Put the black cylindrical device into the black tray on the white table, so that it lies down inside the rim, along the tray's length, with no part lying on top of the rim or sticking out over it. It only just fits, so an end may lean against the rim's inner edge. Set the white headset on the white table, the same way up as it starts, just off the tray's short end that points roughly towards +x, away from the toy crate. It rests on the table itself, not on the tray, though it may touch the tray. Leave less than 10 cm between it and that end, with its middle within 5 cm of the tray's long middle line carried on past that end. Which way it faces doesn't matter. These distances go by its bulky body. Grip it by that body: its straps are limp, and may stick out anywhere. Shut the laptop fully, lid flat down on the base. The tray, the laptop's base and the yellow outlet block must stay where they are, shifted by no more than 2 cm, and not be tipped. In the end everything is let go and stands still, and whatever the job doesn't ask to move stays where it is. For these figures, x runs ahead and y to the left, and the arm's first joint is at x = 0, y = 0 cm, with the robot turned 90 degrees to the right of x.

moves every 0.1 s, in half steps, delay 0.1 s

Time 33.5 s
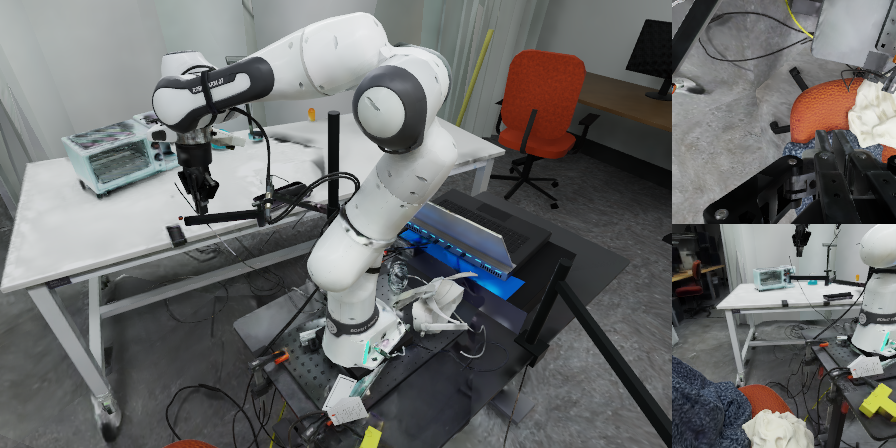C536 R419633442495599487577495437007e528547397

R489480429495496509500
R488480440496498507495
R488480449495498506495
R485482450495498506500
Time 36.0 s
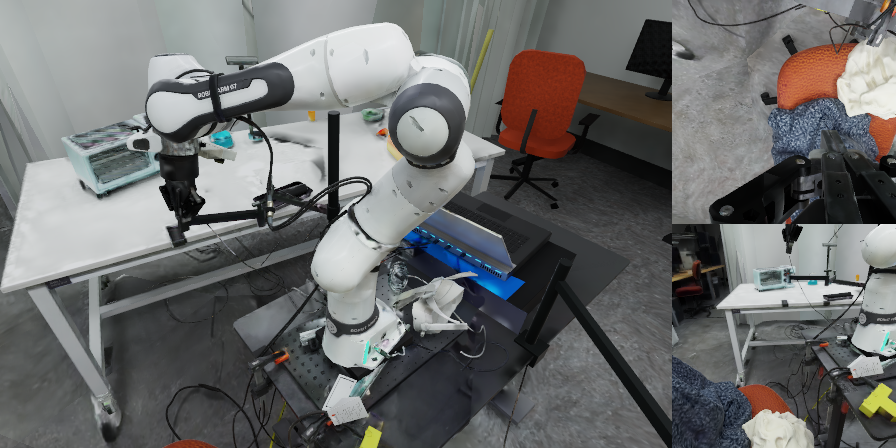C536 R417629420490598482580497440000e537550393

R497502505
R498502504
hold
hold
hold
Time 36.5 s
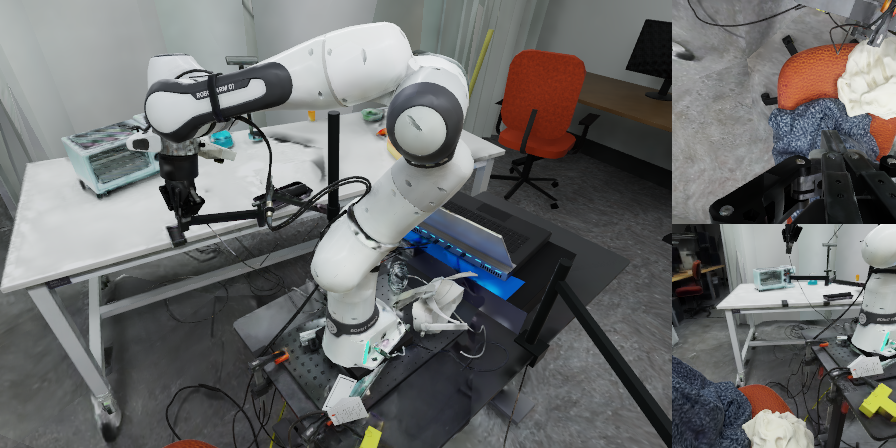C536 R417629420490598482580497440000e536550394

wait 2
R499500497e500500500
R500500487500496500500e503500504
R498500470500490500500e505500507
R498498447498484499500e510502512
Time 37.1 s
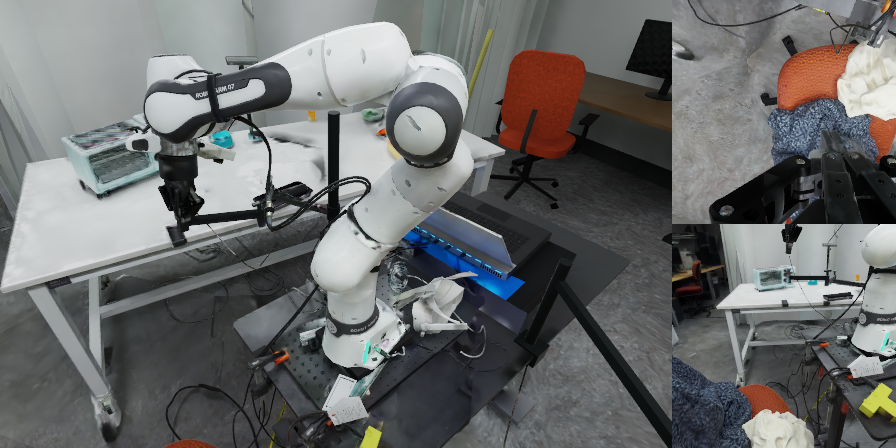C536 R416630420490598482581497441000e536550394

R499498423498478499500e514502521
R504496401498472499500e519504528
R510496384498466499500e525504535
R521494367498460499500e527506539
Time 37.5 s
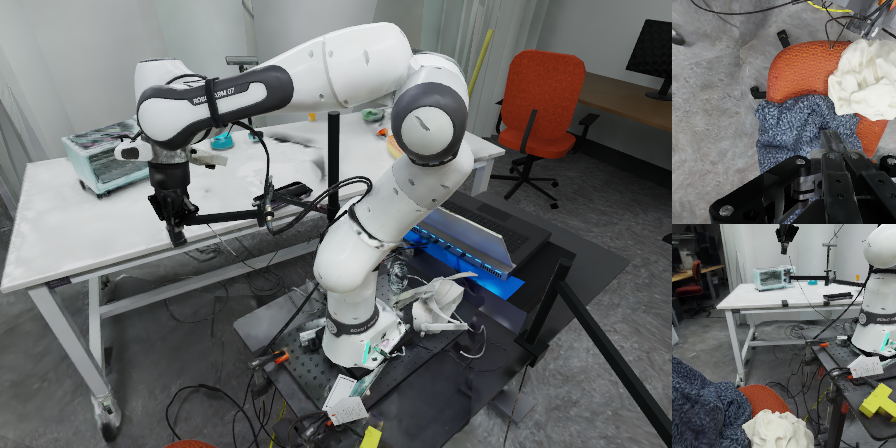C536 R415630410492598481587497450000e537550396

R534492355498454499500e531508545
R549492343498450499500e534510549
R566492336498446499500e534512556
R583492329498442499500e533512562
